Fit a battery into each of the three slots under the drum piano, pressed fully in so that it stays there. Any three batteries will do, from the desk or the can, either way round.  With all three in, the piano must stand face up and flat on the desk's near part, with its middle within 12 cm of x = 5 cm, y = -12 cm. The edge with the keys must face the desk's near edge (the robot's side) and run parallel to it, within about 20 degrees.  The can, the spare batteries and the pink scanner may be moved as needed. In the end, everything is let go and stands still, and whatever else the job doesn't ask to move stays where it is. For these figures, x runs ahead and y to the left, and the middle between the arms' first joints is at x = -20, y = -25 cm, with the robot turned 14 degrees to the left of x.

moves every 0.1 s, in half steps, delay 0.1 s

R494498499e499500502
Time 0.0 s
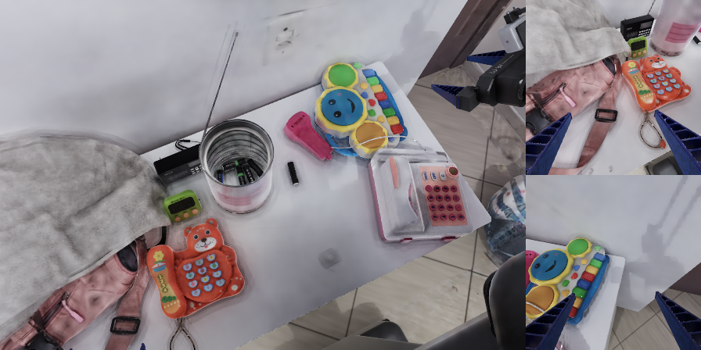C568 R586651367447557562576501564104e651653291 L440654244494557582600499508104e490612142

R478496498501496503500e493498508
R453490497499490506500e487496518
R430486493497486510500e478492529
R410480491498484511500e471490536
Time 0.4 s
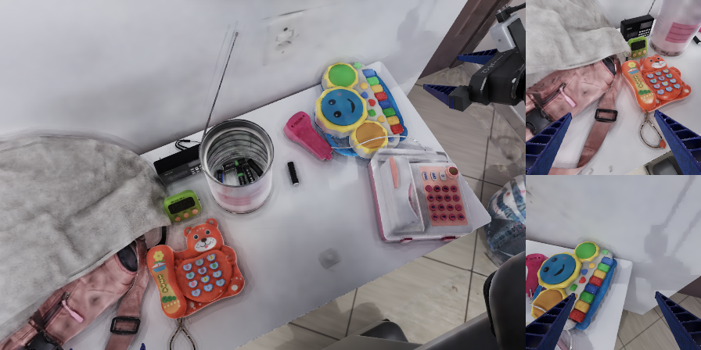C568 R577649366441556558573505569104e649652295 L440654244494557582600499508104e490612142

R392476482497480512500e466486542
R376472473496478511500e460480548
R368468464496476511500e455474552
R363466453496472511500e449468554
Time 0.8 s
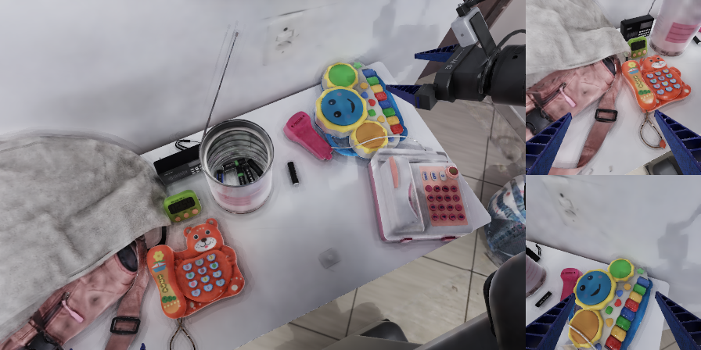C568 R556645361430552549563512577104e642649302 L440654244494557582600499508104e490612142

R362468443493472508500e445460553
R363470433492472505500e442452554
R367474426496472502500e440446550
R377482422497474498500e440438546
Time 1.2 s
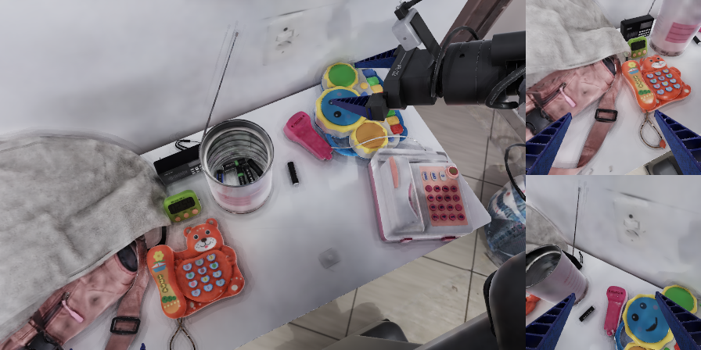C568 R524638347418549529543520588104e629639314 L440654244494557582600499508104e490612142

R388488419496476495500e440430541
R400494422498480492500e440426534
R414504430497484489500e441422528
R426510437500488488500e446418521
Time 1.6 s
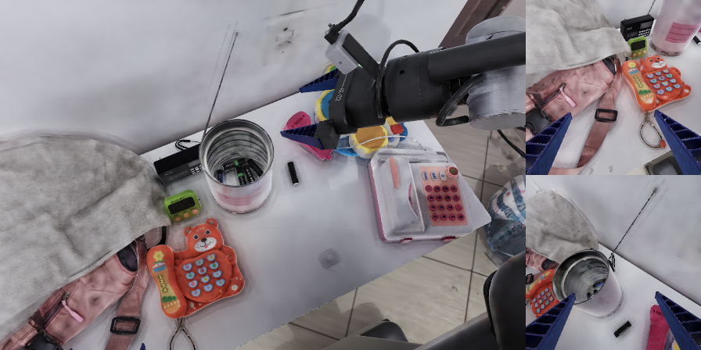C568 R505636332417553516532521592104e619627321 L440654244494557582600499508104e490612142

R440516453502492485500e450414514
R450518466505496484500e452414506
R462516486506502485500e458414501
R470516499508506486500e465416493
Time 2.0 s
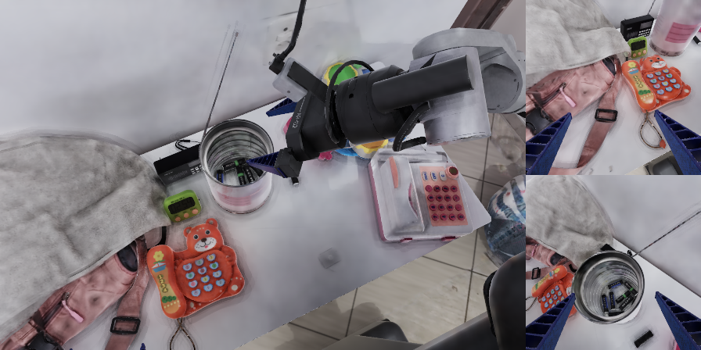C568 R493639322422561513529518594104e608610323 L440654244494557582600499508104e490612142

R479512516509508489500e469420489
R487506525511510490500e476424486
R494500538510514492500e481430482
R496492542510514494500e483436481
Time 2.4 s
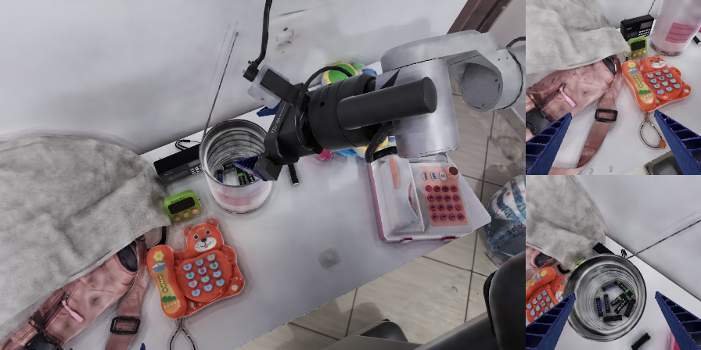C568 R488641325428566522537509593104e602593321 L440654244494557582600499508104e490612142

R502486548512514495500e489442479
R503482546511514497500e491450480
R502482543507512500500e494458483
R505484535507510500500e498468485
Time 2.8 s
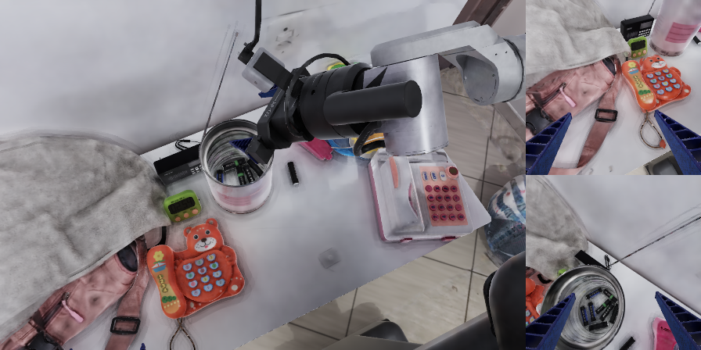C568 R488639334432566533545503589104e600583317 L440654244494557582600499508104e490612142

R506484529506508501500e498476487
R503488518e500486493
R501496510e499494497
R500498504
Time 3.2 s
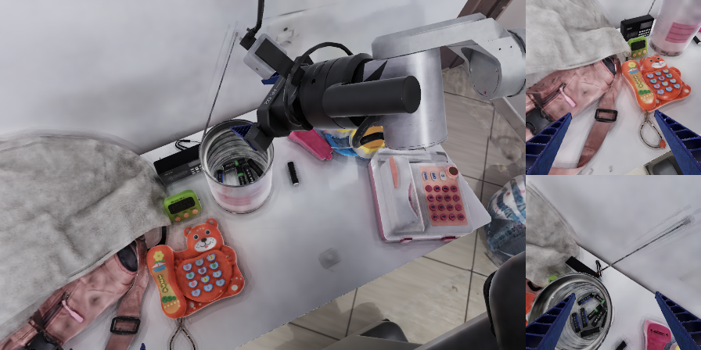C568 R489637337433564537548500588104e599579315 L440654244494557582600499508104e490612142

hold
hold
hold
R500518496500502500460
R502538489501502498460
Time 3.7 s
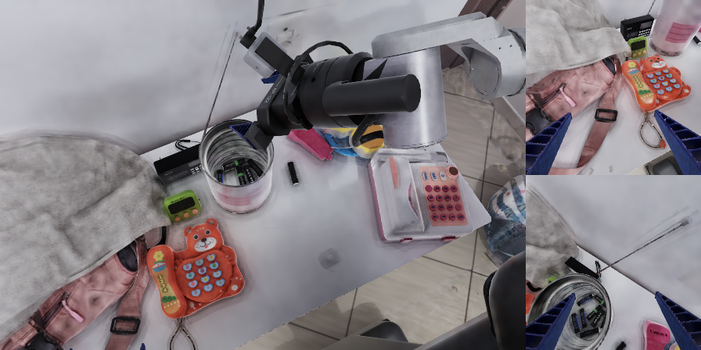C568 R489637338433564538550501587090e599580315 L440654244494557582600499508104e490612142

R502534485499498497460
R502530489498498499470e500536516
R501530494500500500482e500542519
R502536489498500499493
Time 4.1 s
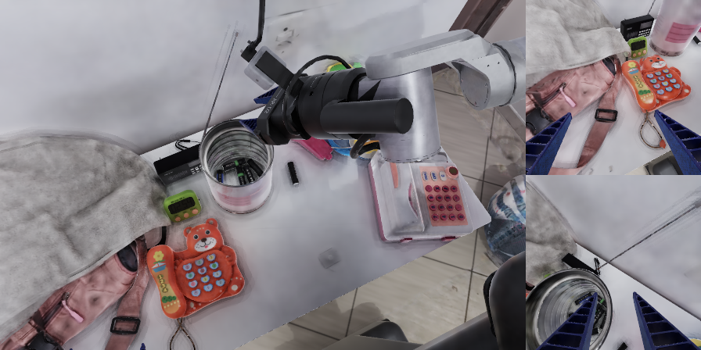C568 R490644337434564538550500587042e599583317 L440654244494557582600499508104e490612142

R498518492
R500514496
R499518497
R500520496
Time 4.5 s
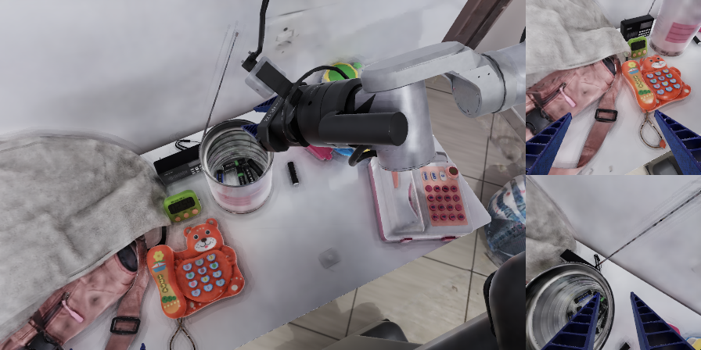C568 R489646336433564538549500587040e598586318 L440654244494557582600499508104e490612142

R500518496e500520507
R500516496e500520507
R499514495
R499512495
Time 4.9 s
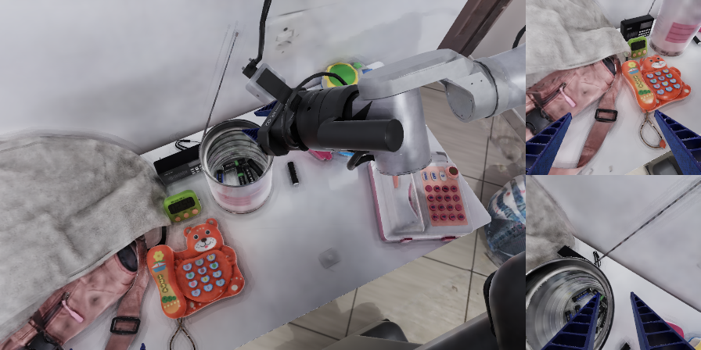C568 R489650336434564538549500587040e598589319 L440654244494557582600499508104e490612142

R499510497
R500508496
R499504497
R499504497
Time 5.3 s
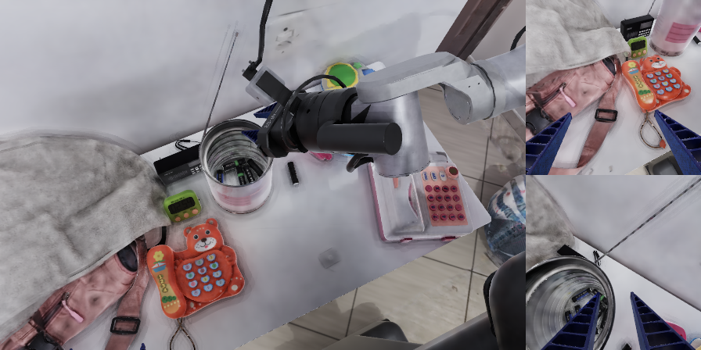C568 R489651336433564538549500587040e598590319 L440654244494557582600499508104e490612142

hold
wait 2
R501500498500500500460
R500500500500500500460
R500500500500500500475
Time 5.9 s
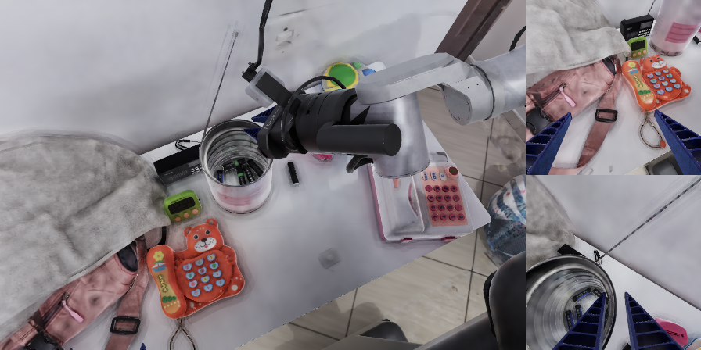C568 R489651335433565537549500587016e598590319 L440654244494557582600499508104e490612142

R500500500500500500495
hold
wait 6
R501474498508488491496
R499450497514476480496
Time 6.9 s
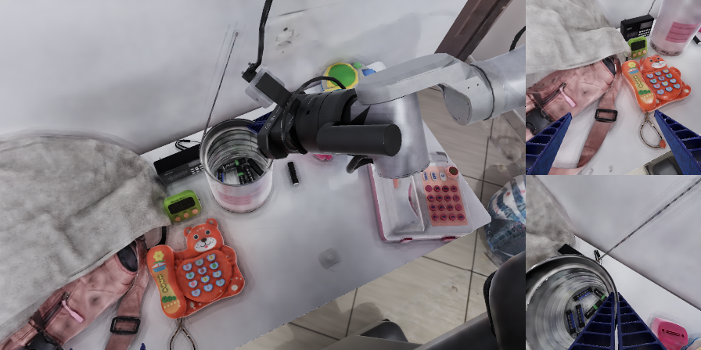C568 R489651335434565536547498588005e598589319 L440654244494557582600499508104e490612142

R496436500518476481496
R492436502521476484496
R492450493522474483496e486490492
R495458497522474483496e484500495
